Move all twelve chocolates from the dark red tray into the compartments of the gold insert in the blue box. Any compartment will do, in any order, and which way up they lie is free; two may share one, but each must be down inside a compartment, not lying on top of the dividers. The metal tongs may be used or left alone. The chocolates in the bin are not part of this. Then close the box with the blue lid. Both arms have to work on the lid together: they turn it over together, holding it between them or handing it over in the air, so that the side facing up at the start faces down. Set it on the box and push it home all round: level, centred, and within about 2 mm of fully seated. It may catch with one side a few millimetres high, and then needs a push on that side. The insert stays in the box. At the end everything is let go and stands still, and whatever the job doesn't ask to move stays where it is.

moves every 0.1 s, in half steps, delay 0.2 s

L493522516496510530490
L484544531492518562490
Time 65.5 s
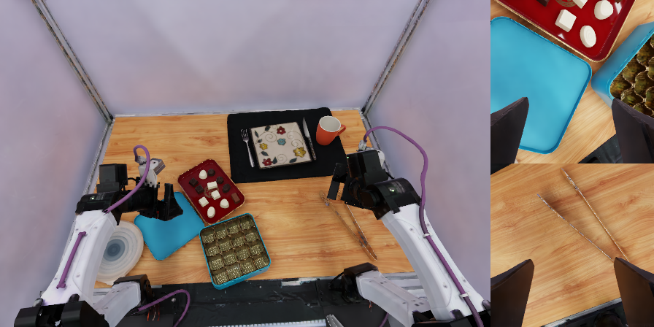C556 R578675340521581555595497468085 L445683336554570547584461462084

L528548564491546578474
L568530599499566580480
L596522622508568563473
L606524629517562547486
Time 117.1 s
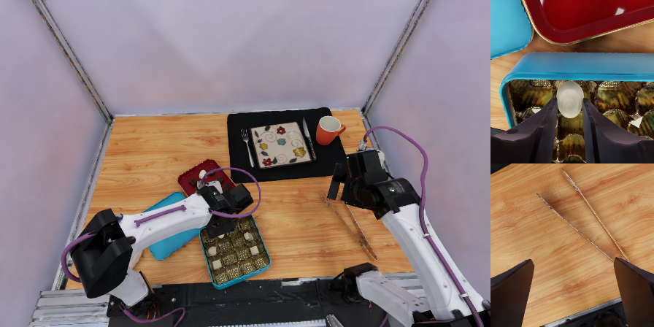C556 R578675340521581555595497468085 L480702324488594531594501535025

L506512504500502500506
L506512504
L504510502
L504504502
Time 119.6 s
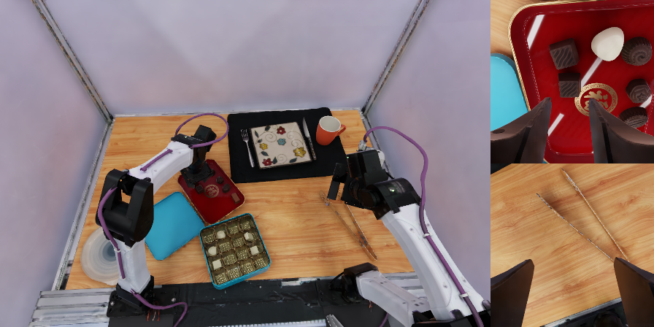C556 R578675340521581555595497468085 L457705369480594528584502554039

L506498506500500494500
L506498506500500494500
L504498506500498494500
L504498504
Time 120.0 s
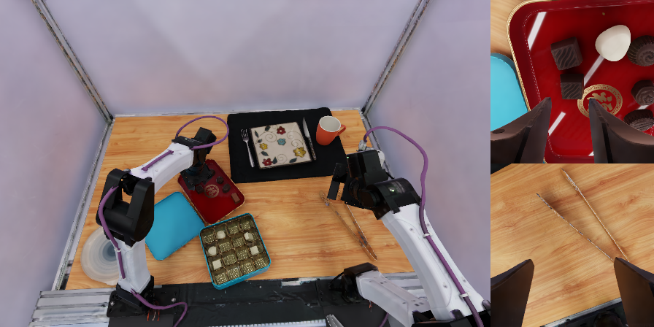C556 R578675340521581555595497468085 L457706368480594527584503554039

L504496504
L502496504
L500496504
L500496504
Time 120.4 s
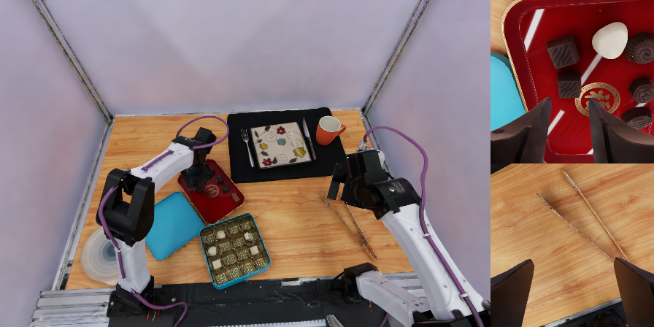C556 R578675340521581555595497468085 L458706368482595527585502553039

L500496504
L500496504
L500496504
L500496504
L500496504
L502496504
L502496504
L502496504
hold
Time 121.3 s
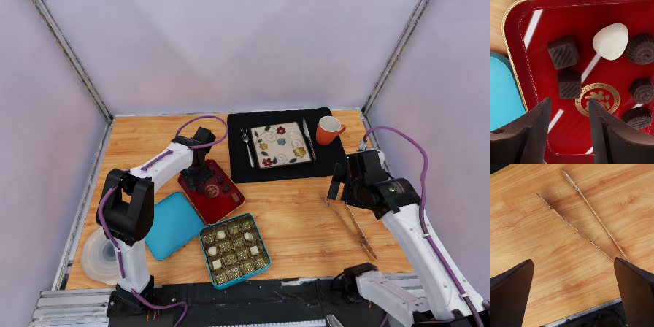C556 R578675340521581555595497468085 L458706368482595527584501554039

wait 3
L500514506504496498500
L499526514506490496500
L497538508504490498500
L491550491496492502500
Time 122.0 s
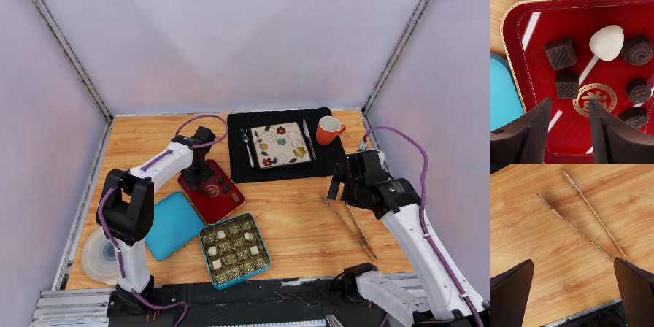C556 R578675340521581555595497468085 L458706370483594528584499554039

L487550479492496503500
L488542473490498505500
L489530479494498504500
L489524481494498504500
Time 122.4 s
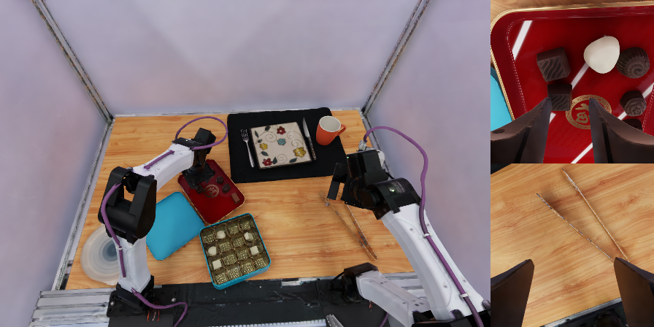C556 R578675340521581555595497468085 L459709371483594529582498557039

L489524481494498504500
L489524481494498504500
L489524481494498504500
L489524481494498504500
L489522481494498504500
L491522481494498504500
L489506481494498504500
L489490481494498504500
L489478481494498504500
L489466481494498504500
L489466483496498504500
L493468491
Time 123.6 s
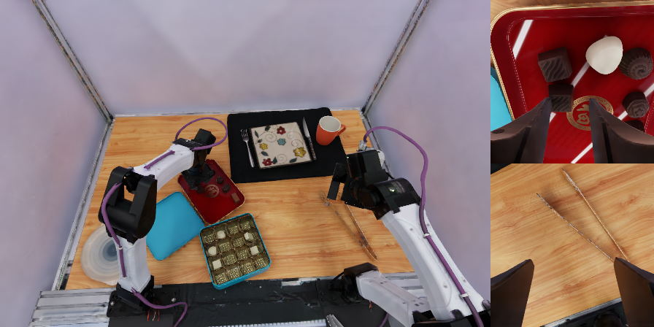C556 R578675340521581555595497468085 L458710370482594527582499557039

L494470496
L496472498
L496472500
L496472502
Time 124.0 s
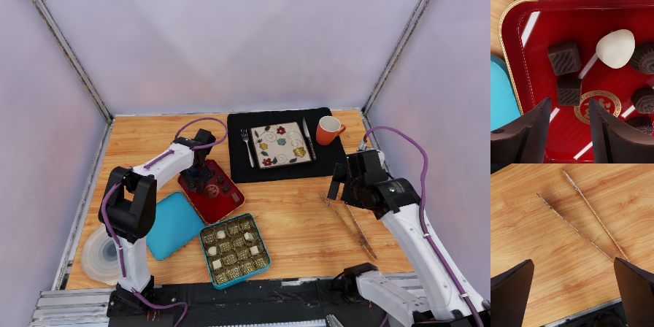C556 R578675340521581555595497468085 L457709368481595524582502557039

L498472502
L498474504
L498482504
L498494502
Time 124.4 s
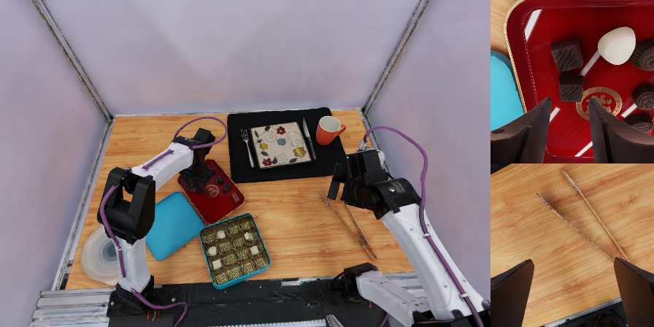C556 R578675340521581555595497468085 L457707368481595525582501558039

L498504500
L500508498
L500506500
L500506500
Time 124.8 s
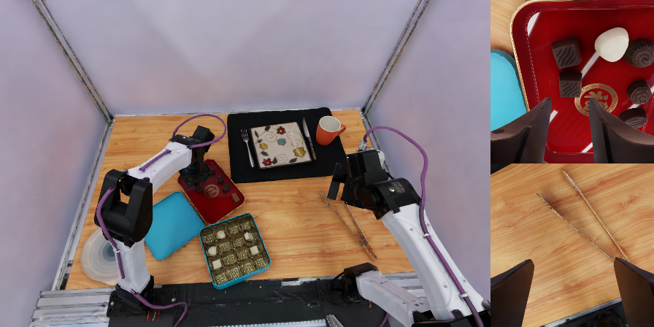C556 R578675340521581555595497468085 L457705369481594527582500558039

L500506500
L500506500
L500506500
L500506500
L500506500
L500506500
L500506500
L500506500
L500506500
L500506500
L500504500
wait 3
L503514508504502498500
L507528518508502497500
L505540510504502498500
L498552494496502500500
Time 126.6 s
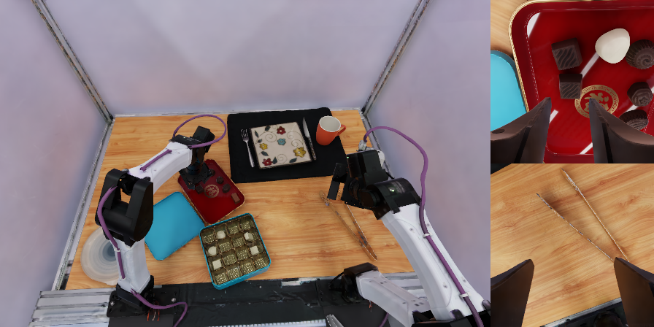C556 R578675340521581555595497468085 L457705369481594527582500558039

L493548482492502503500
L493538478492502503500
L495524482494502502500
L497518484
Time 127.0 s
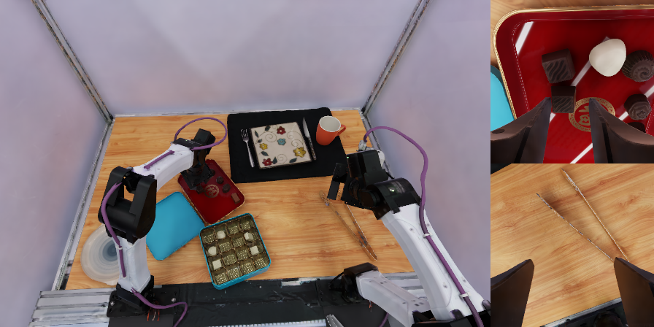C556 R578675340521581555595497468085 L458710371481594528581499558039

L497516486
L497516486
L495516484
L495516484
L497514486
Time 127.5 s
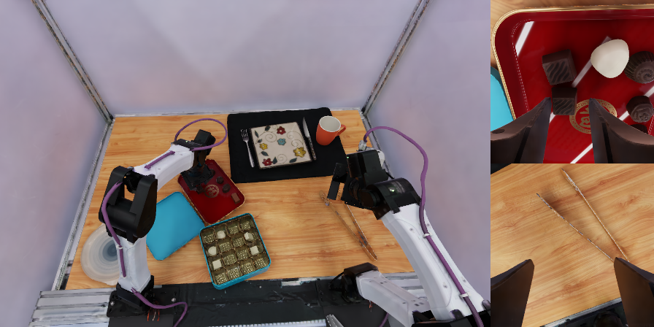C556 R578675340521581555595497468085 L457711370481594528581499558039

L499508492
hold
hold
hold
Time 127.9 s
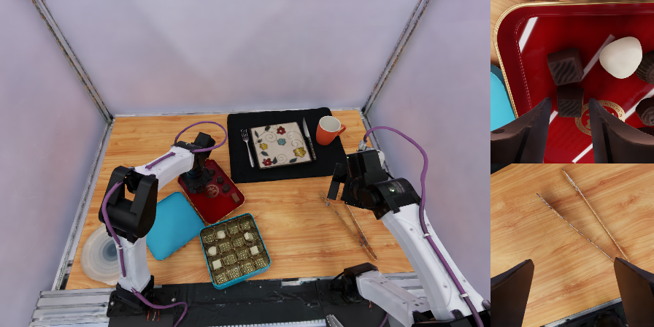C556 R578675340521581555595497468085 L457713369480595526582501558039

hold
L502498498500500500475
L502498498500500500475
L502498498500500500482
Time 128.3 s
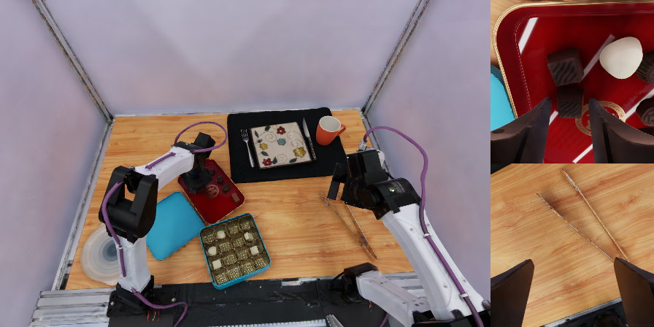C556 R578675340521581555595497468085 L457713369480595526582501558035

L502500498500500500489
L500498500500500500489
L500498500500500500489
L500472500
L500446498
L513400485
L526356476502502498490
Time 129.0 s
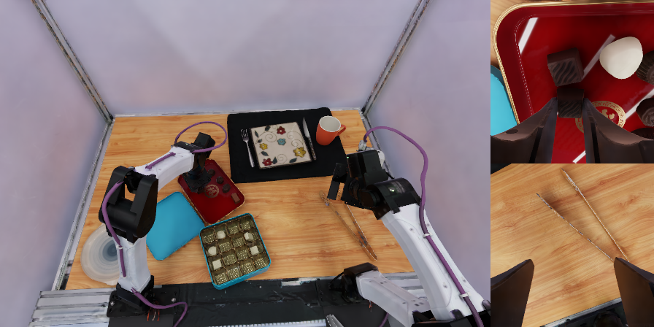C556 R578675340521581555595497468085 L457713368480595526582502558025

L560364442508508497490
L591394400508514497490
L609440361504518498490
L608478347498518504490
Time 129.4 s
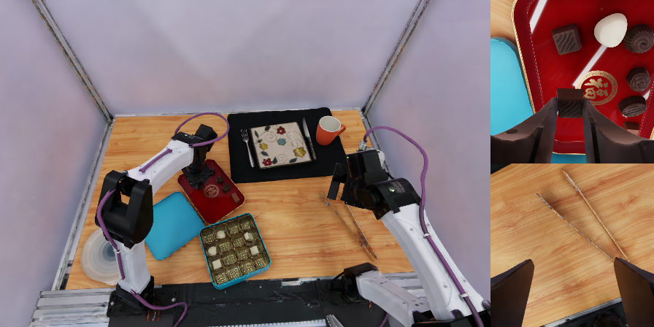C556 R578675340521581555595497468085 L461699365482595526583501555025

L591496362498514504490
L582494383502512504490
L574488413506510498490
L572482435510510493490
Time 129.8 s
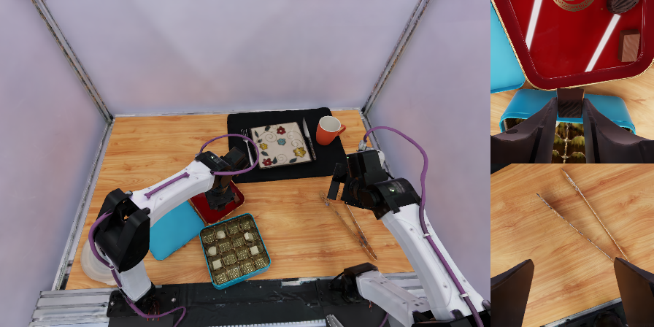C556 R578675340521581555595497468085 L480696342486595527591502541025

L541494457508504497490
L512508469506500502490
L497506486506496502490
L494498498506496502490
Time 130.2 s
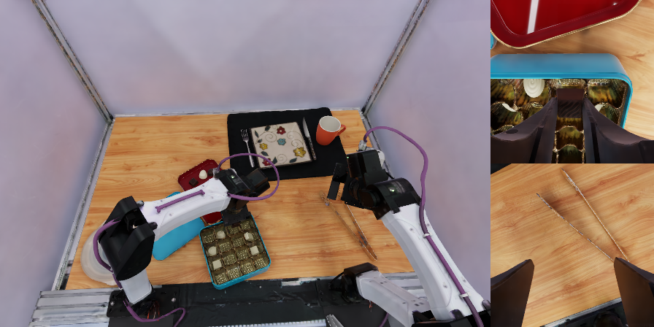C556 R578675340521581555595497468085 L491697331489595528594501533025

L502488504508498499490
L504486506508498499490
L504486504508498499490
L502486504508498499490
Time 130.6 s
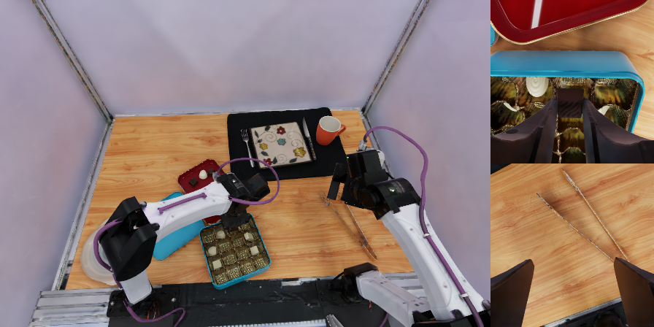C556 R578675340521581555595497468085 L490699329487595528594503534025

L502486502506498498490
L502486502
L502490502
L500494502
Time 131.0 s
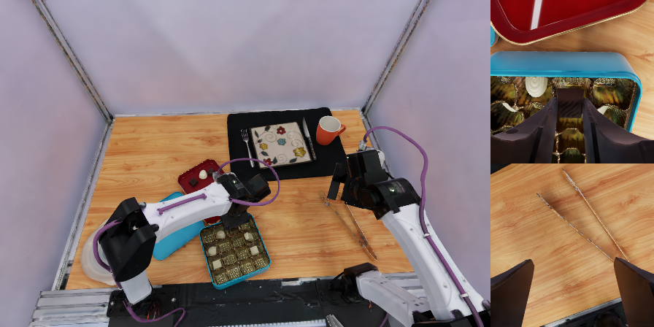C556 R578675340521581555595497468085 L490699329487595530594502535025

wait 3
L508510505502502498490
L513520509504502494490
L510532505502502496490
L500542500498502500490
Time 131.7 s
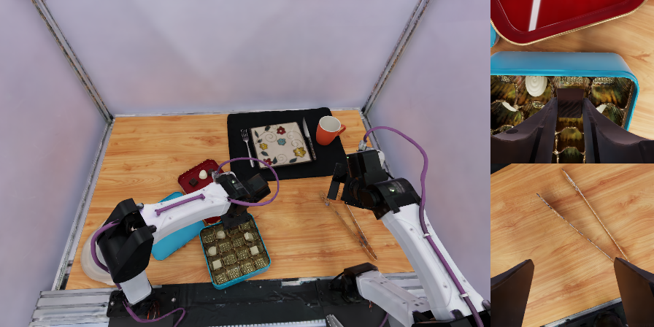C556 R578675340521581555595497468085 L491698330488594531594500535025

L494538496
L494532496496502504490
L496526496
L496522496
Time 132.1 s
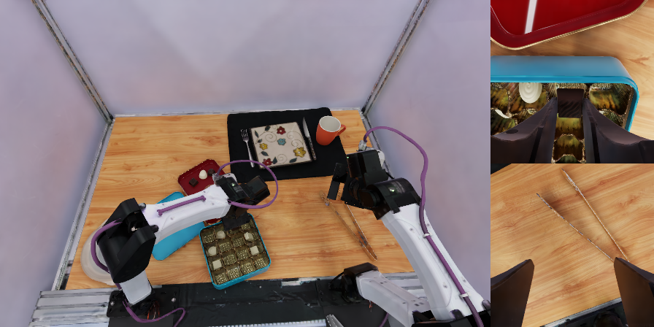C556 R578675340521581555595497468085 L491701330489594532594499535025

L496522496496502504514
L494522496496500504506
L494522496496502504500
L494522496496502504500
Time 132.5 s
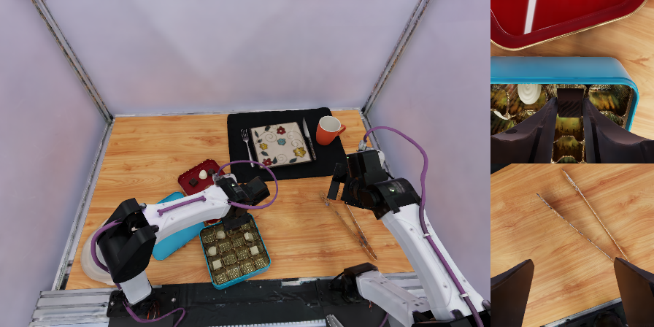C556 R578675340521581555595497468085 L491701330489594532594498535031

L496520496
L498514498
L498512498
L498494498
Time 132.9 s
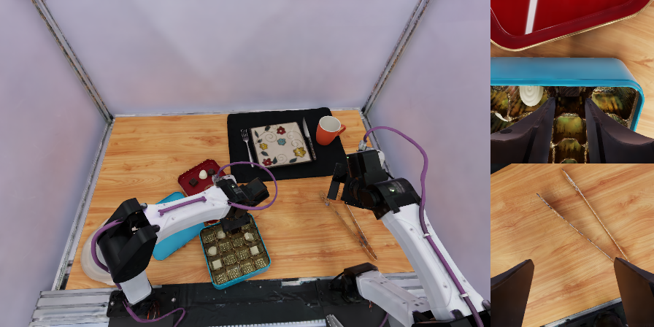C556 R578675340521581555595497468085 L491703330489594532594499535031

L498476498
L502452500
L506430502500504500500
L498432532500514496500
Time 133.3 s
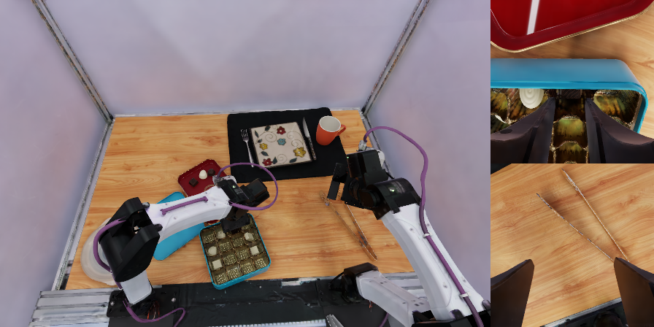C556 R578675340521581555595497468085 L490703329488594531594501535031

L484450557500522496500
L450468595496526498500
L429470630498526496500
L426470650498528494507
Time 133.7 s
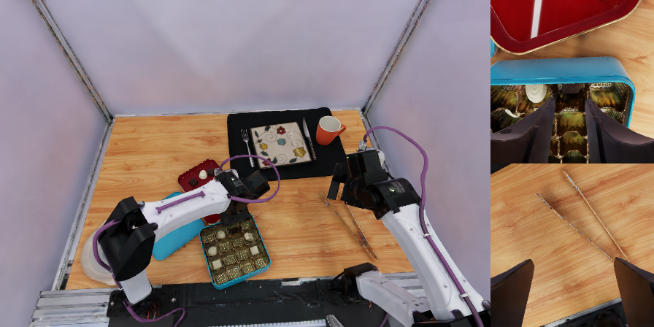C556 R578675340521581555595497468085 L489698333488595530596502529031

L428476652498530494507
L434480654500530494508
L437478660505528492500
L447480671515524491505
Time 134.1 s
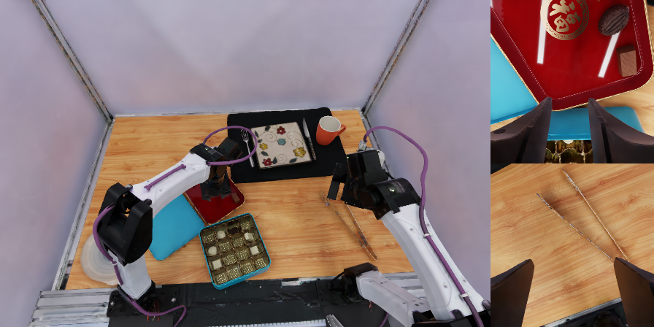C556 R578675340521581555595497468085 L474697355490596528597504523038

L454482677523518489500
L468510630519514491500
L478536585510512493500
L490542533502510496500
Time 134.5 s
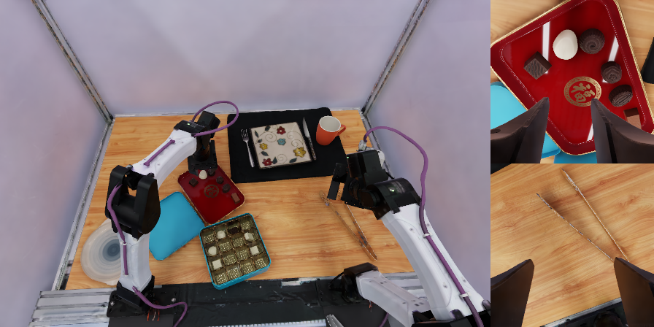C556 R578675340521581555595497468085 L463698379493595531598502518043

L499540508498508496500
L504526500498504496500
L506512502
L507500510502502494500
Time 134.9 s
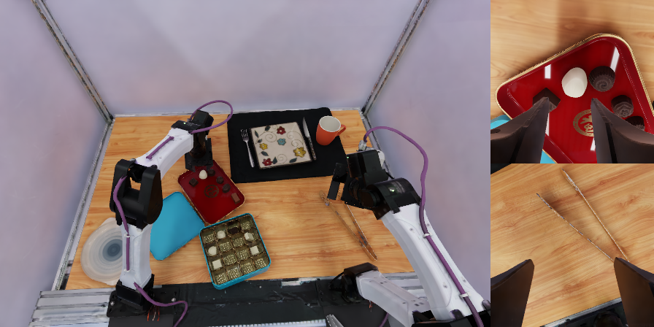C556 R578675340521581555595497468085 L459706384493595530599502514043

L507496510504502494500
L505496508502502494500
L505496508502500494500
L506496506
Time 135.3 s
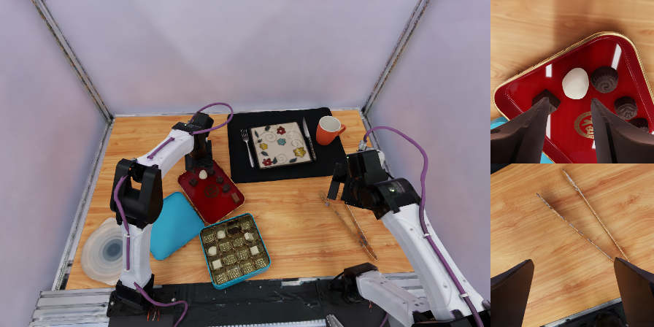C556 R578675340521581555595497468085 L459706384494595530599502514043

L504496506
L504496506
L502496504
L502496504
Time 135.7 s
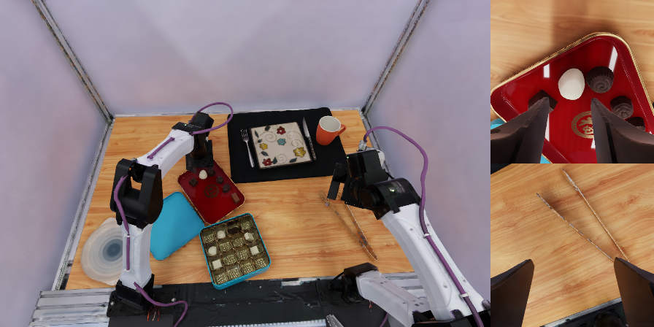C556 R578675340521581555595497468085 L460706384496595530599500513043

L500496504
L500496504
L500496504
L500496504
L500496504
L500496504
L500496504
L500496504
L500496502
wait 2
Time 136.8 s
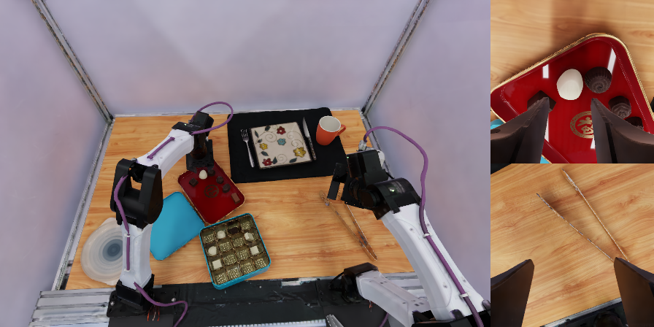C556 R578675340521581555595497468085 L461706385496595531599500513043

hold
L499514508504476500500
L499528516508452499500
L497540510504454500500
L492546499500466502500
L491538489498480504500
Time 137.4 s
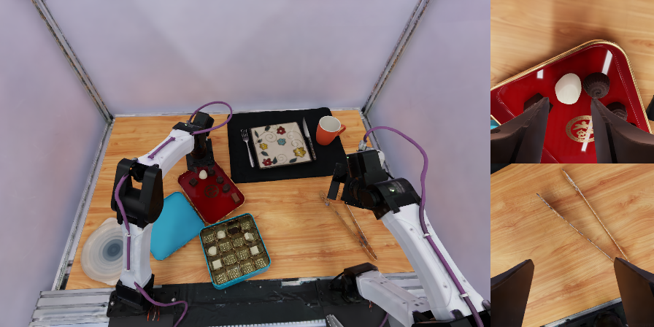C556 R578675340521581555595497468085 L461707386494595532597499523043

L491530485496488504500
L489530483496492504500
L489530483494494506500
L489530483494494506500
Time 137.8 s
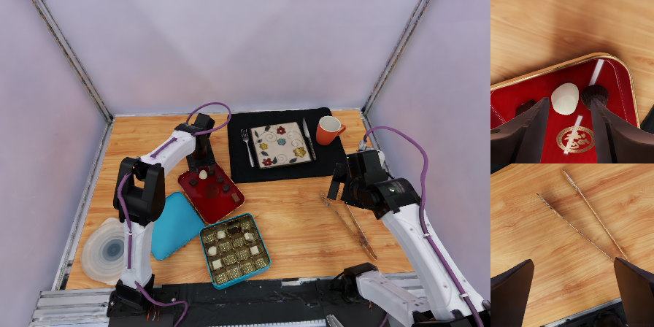C556 R578675340521581555595497468085 L460709387492594532595498531043

L491530483494496506500
L491530483494496506500
L489530483494496506500
L489530483494496506500
L489528483494496506500
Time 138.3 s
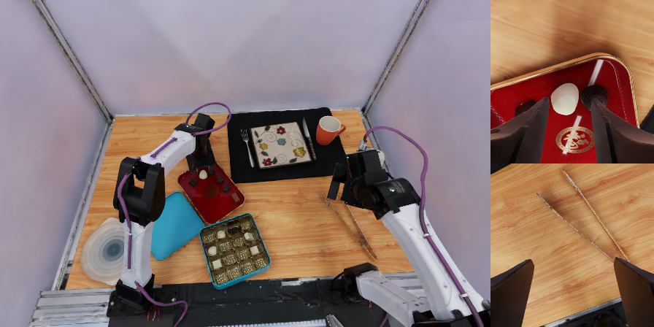C556 R578675340521581555595497468085 L460709387492594532595497532043

L491512483494496506500
L493496484494496506500
L493484484494498506500
L495470484496498506500
L495472484496500506500
L499474488
L501478492
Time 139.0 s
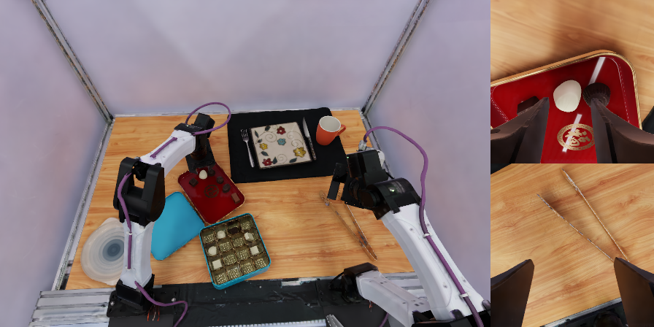C556 R578675340521581555595497468085 L460709386490595531594499533043

L500478494
L502478496
L502478496
L502480498
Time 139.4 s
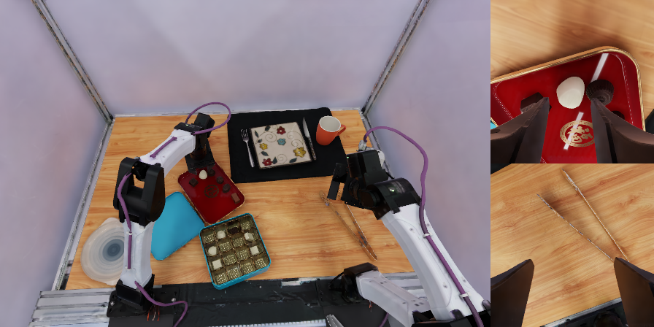C556 R578675340521581555595497468085 L459709385490595529594500533043

L504482498
L504486498
L504488498
L502488500
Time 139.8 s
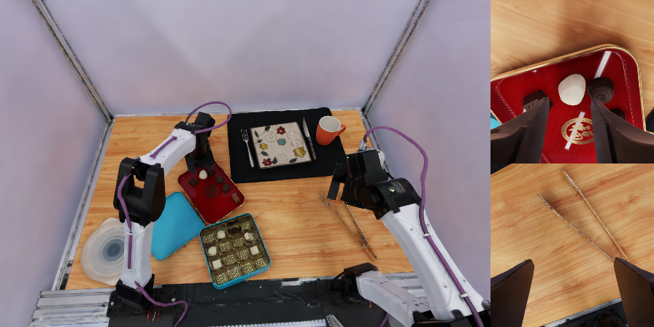C556 R578675340521581555595497468085 L460707385488595529594501533043

L500488502
L500490502
L500494502
hold
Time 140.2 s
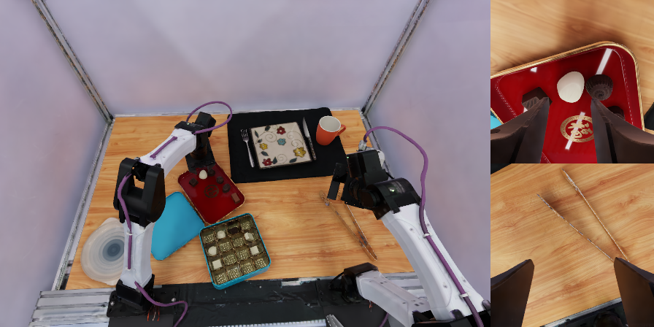C556 R578675340521581555595497468085 L460706385489595530594501533043

hold
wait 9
L501516508502484498500
L503530516506470496500
L499542510504472498500
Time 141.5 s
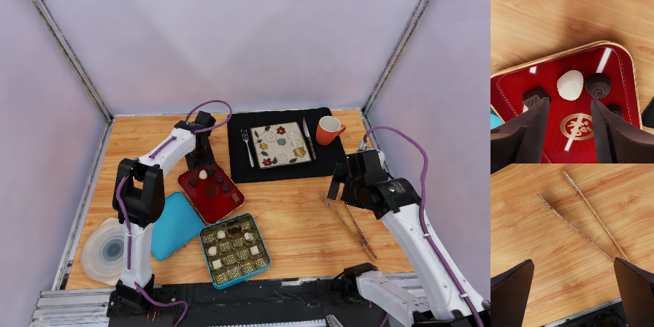C556 R578675340521581555595497468085 L460706385489595530594500533043

L496554498498480500500
L493558486492490503500
L493556480488494505500
L495548486490496505500
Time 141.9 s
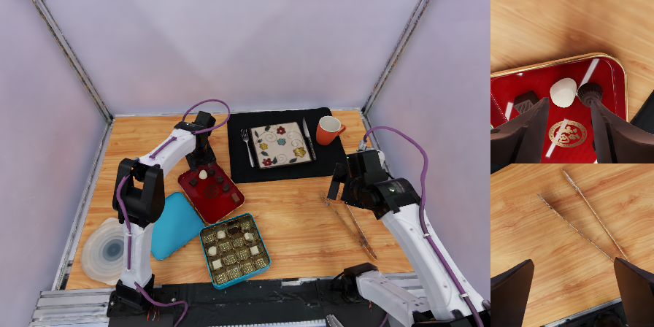C556 R578675340521581555595497468085 L460707386487594533590497544043

L495544488490498503500
L495544488490500503500
L495544486490500503500
L495544486490500505500
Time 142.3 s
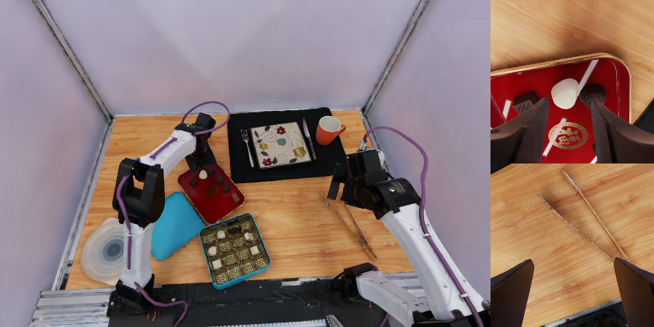C556 R578675340521581555595497468085 L460707386487594533589497545043

L495544486490500505500
L495540486490500503500
L497528490492500503500
L497528490492500503500
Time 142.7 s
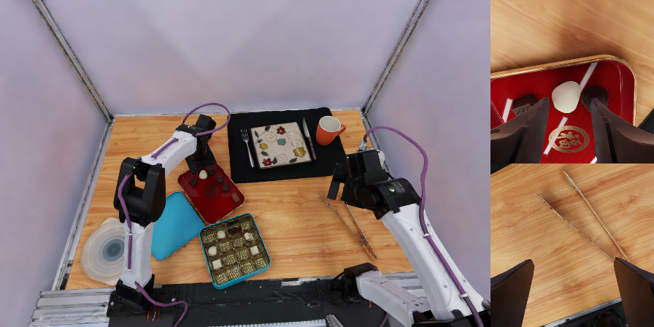C556 R578675340521581555595497468085 L460709386486594531589498545043

L495512484490500505500
L495498478486500505500
L495498478486500505500
L495498478486500505500
L495498480488502505500
L495498482490502505500
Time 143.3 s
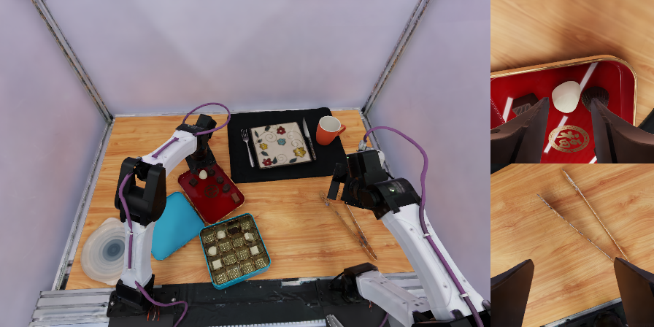C556 R578675340521581555595497468085 L460709386486594530589499546043

L495498482490502505500
L495498482490502505500
L495498482490502503500
L497498484492502503500
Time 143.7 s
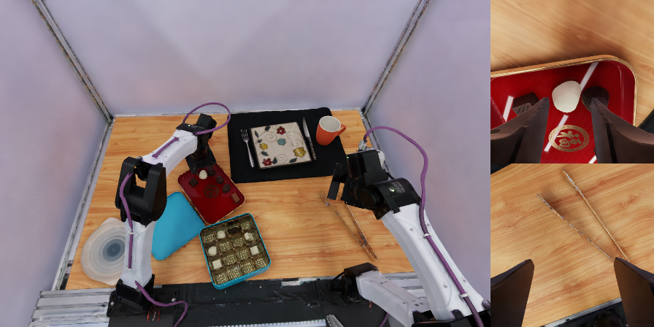C556 R578675340521581555595497468085 L460709386485594529589499546043

L497500486494502502500
L499500492
hold
hold
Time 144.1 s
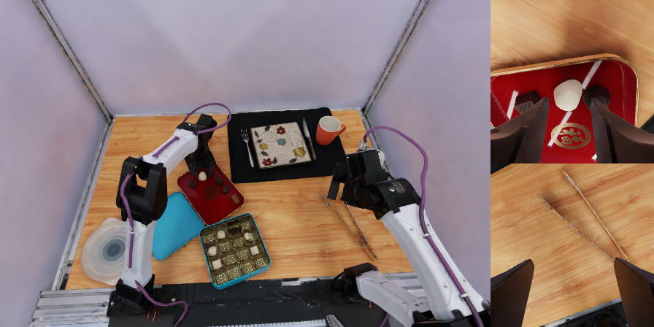C556 R578675340521581555595497468085 L459709384484595526589502546043

hold
L504500504508498497500
L505500508516494495500
L504512502512494495500
L500524494506494498500
L501526492
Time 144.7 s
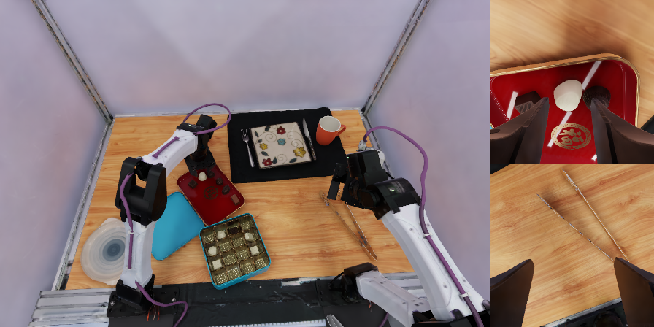C556 R578675340521581555595497468085 L459709384484595527589501546043

L499530490
L499528490
L499528490
L499528490
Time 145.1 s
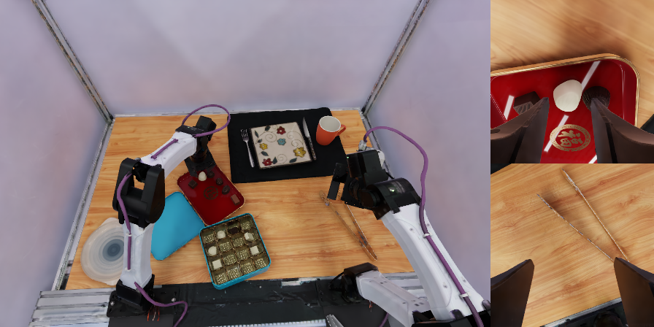C556 R578675340521581555595497468085 L459709384485594530588500547043

L499528490
L499528490
L499528490
L499528490
L499528490
L499512490
L501496492
L501482492
L500470496
L502470498
L505472512506496496500
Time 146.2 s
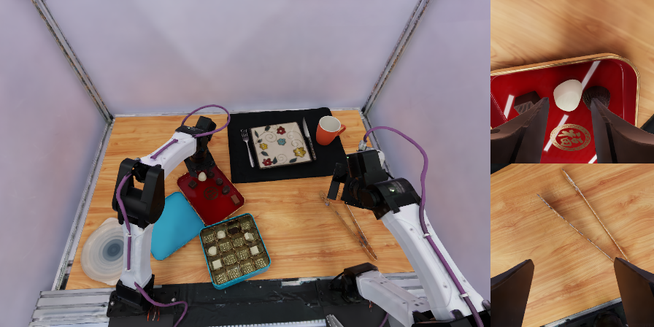C556 R578675340521581555595497468085 L459709382484595528588501547043

L508476525510496495500
L510478529512496495500
L510478533514496493500
L512478533516496493500
